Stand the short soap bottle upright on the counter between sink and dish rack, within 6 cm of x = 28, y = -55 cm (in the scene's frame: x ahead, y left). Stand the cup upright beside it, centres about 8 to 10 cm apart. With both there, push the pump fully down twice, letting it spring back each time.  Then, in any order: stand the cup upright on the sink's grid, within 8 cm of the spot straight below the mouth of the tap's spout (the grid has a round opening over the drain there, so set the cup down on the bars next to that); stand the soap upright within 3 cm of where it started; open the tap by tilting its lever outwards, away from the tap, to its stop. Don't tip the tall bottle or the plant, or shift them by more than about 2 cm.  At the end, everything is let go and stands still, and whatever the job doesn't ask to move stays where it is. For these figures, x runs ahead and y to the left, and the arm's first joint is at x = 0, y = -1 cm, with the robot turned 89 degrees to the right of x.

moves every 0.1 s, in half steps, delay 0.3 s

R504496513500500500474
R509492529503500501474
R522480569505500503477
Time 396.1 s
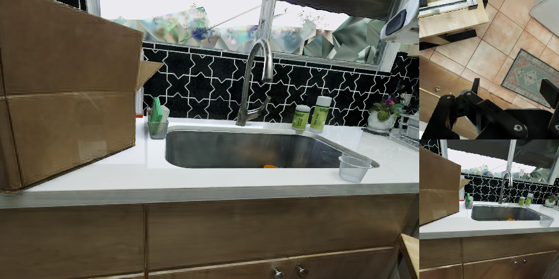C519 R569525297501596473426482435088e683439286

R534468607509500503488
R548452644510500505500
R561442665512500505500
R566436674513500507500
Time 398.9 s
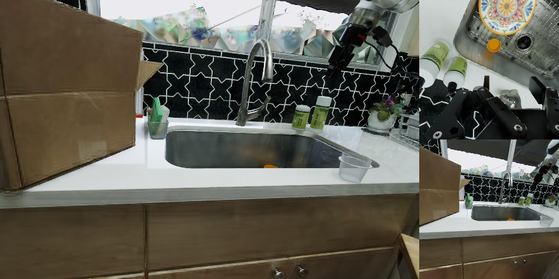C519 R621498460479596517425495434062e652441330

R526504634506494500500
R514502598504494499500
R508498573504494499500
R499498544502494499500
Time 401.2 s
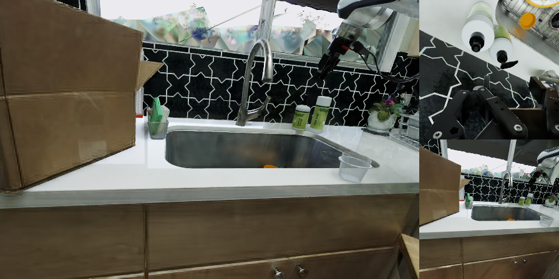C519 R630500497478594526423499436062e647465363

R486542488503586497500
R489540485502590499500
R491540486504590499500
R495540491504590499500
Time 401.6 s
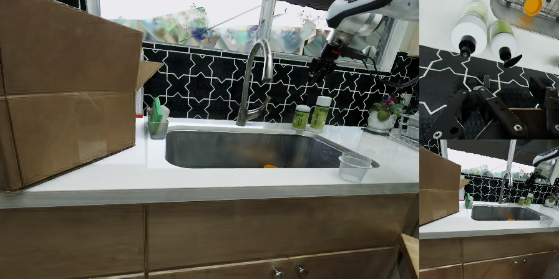C519 R626505500487594532407500462062e642464360

R499538496506588498500
R499540504507584496500
R503540510509572495500
R504538513508562493500
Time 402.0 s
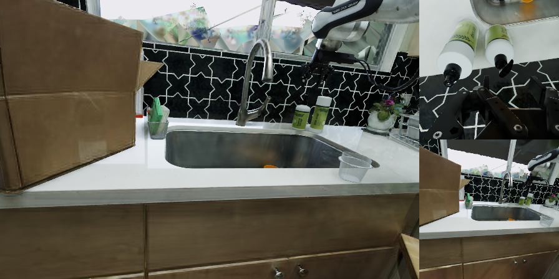C519 R622511498501594533400499505062e634464357

R510538518506544492500
R515540520506530492500
R521542521504518492500
R524542522505512494500
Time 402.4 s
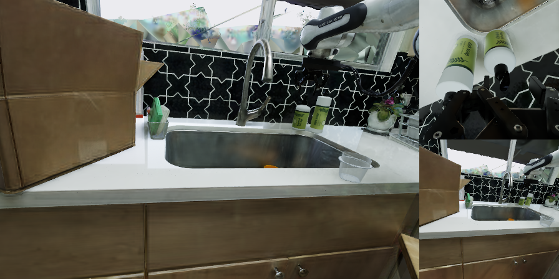C519 R620520498512594532408498540062e629469359

R522534524505508494500
R519526526507506496500
R510512520508506498500
R503502516506504500500
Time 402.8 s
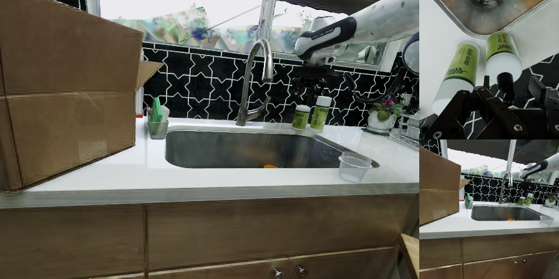C519 R622527500516594530411500545062e628472361

R500494513506504500500
R499490511506504500500
R501490510506504500500
R501492510506504500500
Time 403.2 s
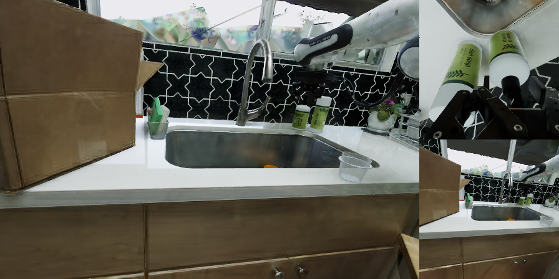C519 R624530501517594530411502546062e627474362

R502494508
R502496506
hold
hold
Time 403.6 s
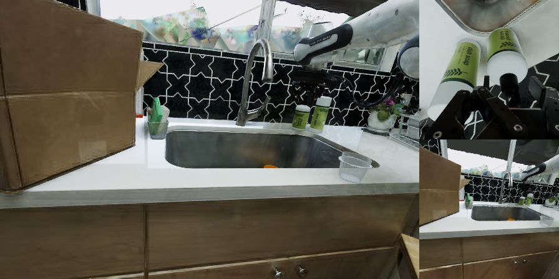C519 R623529502517593532412500547062e627474362

hold
hold
hold
hold
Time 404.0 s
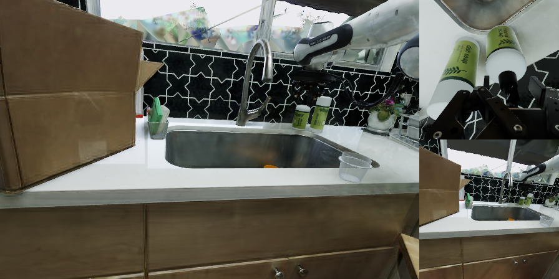C519 R623529503517593533412500548062e627474362

hold
R499502498498500501460
R499502498498500501460
R499502498498500501460
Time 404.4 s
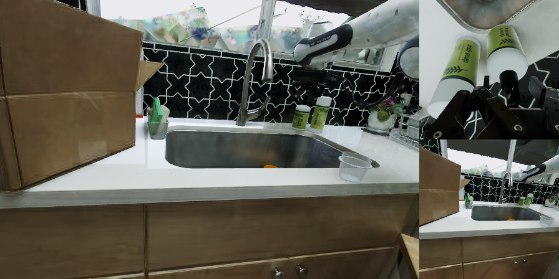C519 R624529503518593533412500548062e627474362

R499500498498500501460
R499500498500500500462
R499500498500500500473
R501484497500496500474
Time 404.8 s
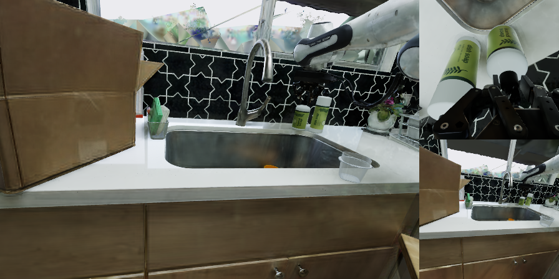C519 R624529503518593533412500547033e627475362

R501468496500492500474
R507456468500486500474
R513444441500478500490
R525436393499470503490
R521448393497474505490
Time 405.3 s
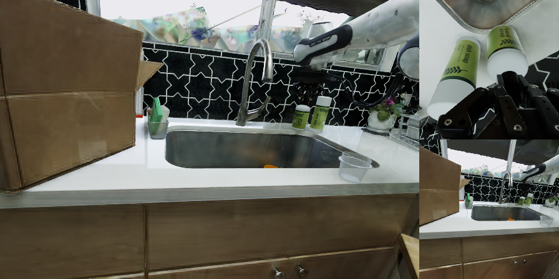C519 R624529503518593533412501547026e628473361

R531456352495470506490
R561468334496462508490
R593478315496456508490
R626492315495452510490
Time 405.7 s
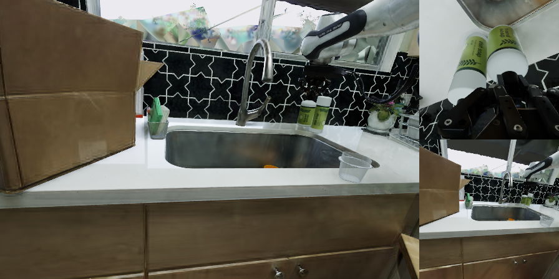C519 R627522496517592535408503538026e629463353

R643504323493450513490
R649514340495448516490
R646518357497446518490
R626518382499450517490
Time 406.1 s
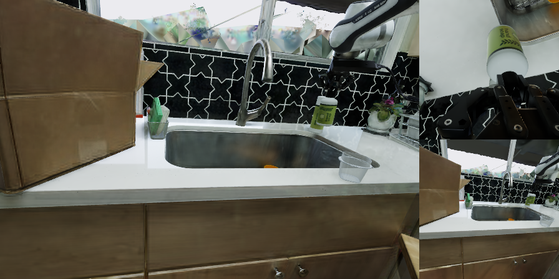C519 R643516478516592537403507523026e640446335

R612514404501454516490
R577524432504464513490
R550536453506472511490
R519546473504482507490
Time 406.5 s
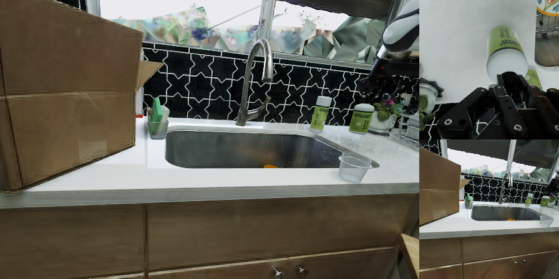C519 R672518458504594535400505500026e665437319

R501552485504488505490
R492542496504492505490
R490534501504494505490
R493526504504496505490
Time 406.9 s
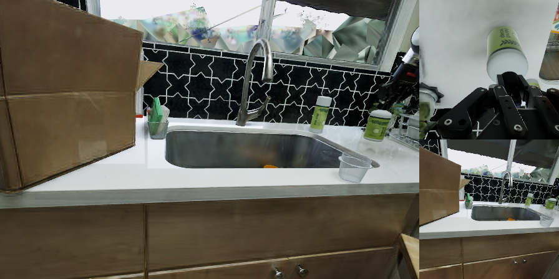C519 R679523452499594535400502491026e674437313

R495520506504496505490
R497514505504496505490
R497508505504496505490
R497504505504498507490
